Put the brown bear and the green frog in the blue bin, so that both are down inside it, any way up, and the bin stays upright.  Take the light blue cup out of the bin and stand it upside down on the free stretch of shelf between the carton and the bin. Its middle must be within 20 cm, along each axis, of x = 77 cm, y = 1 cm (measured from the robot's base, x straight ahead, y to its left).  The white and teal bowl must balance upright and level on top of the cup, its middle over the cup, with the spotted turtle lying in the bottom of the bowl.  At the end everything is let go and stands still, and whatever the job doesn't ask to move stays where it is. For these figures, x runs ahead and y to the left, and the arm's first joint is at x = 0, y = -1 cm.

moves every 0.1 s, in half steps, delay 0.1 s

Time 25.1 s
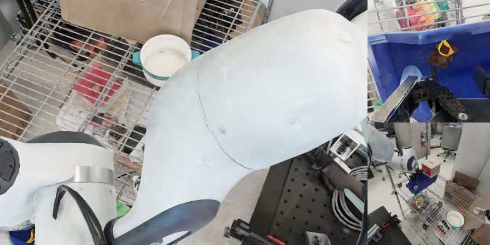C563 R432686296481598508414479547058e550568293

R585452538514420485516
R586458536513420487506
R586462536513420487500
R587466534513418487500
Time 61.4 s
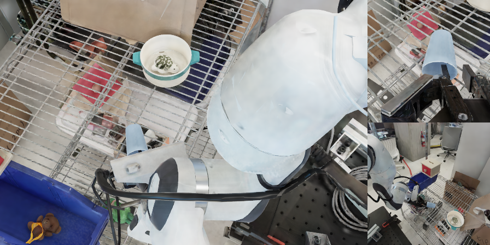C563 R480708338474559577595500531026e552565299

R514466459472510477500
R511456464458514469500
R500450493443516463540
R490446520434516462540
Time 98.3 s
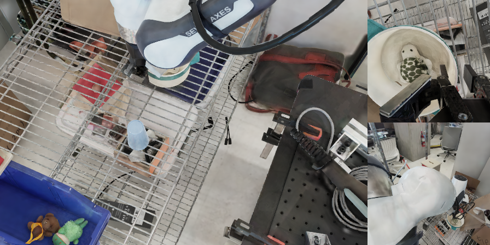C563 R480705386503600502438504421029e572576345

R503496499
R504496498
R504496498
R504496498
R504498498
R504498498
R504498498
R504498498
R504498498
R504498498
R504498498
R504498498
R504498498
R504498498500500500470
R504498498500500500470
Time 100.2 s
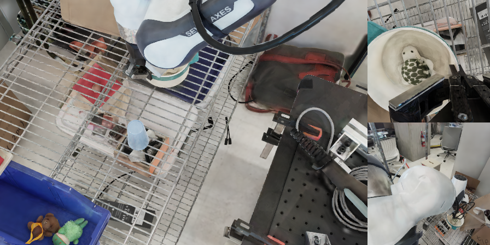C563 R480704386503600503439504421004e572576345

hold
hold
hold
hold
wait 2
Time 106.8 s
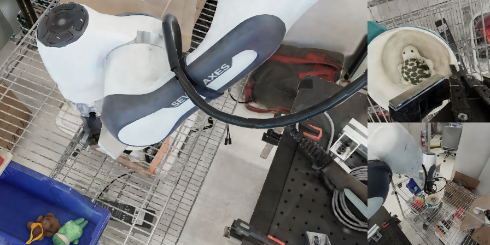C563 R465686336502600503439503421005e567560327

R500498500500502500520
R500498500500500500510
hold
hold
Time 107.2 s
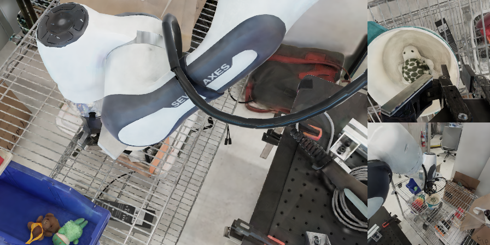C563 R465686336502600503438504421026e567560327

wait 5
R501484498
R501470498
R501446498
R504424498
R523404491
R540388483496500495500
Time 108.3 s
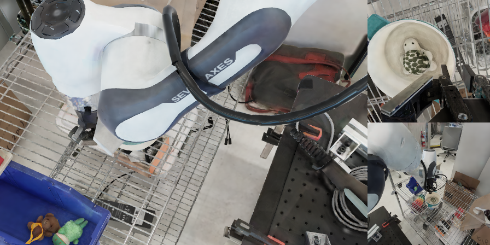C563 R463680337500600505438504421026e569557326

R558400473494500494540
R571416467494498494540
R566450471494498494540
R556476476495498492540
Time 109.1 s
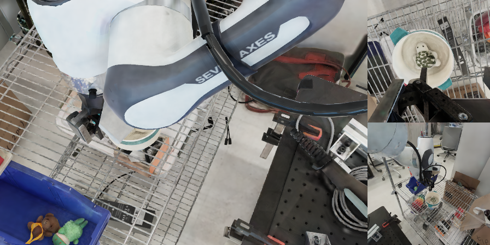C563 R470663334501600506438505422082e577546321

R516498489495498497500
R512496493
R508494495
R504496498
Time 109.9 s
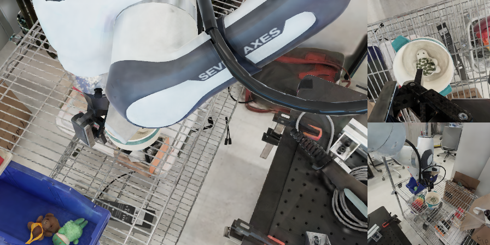C563 R472663333502600503438504421088e579545321

hold
hold
hold
hold
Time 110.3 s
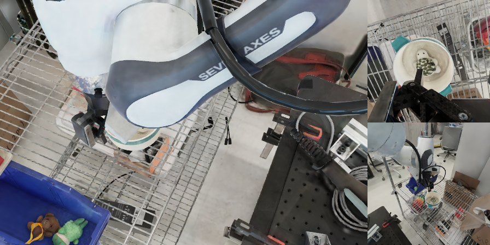C563 R472663333502600503438504421088e579545321

hold
hold
hold
hold
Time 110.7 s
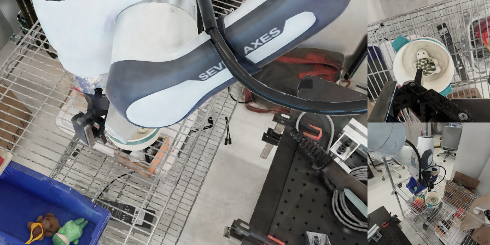C563 R472663333502600503438504421088e579545321

hold
hold
hold
hold
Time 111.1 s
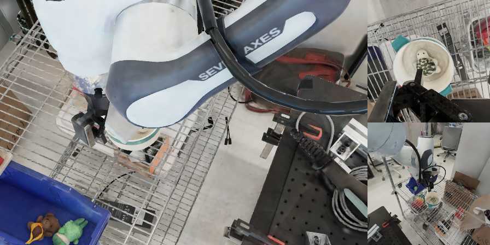C563 R472663333502600503438504421088e579545321

hold
hold
hold
hold
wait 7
done
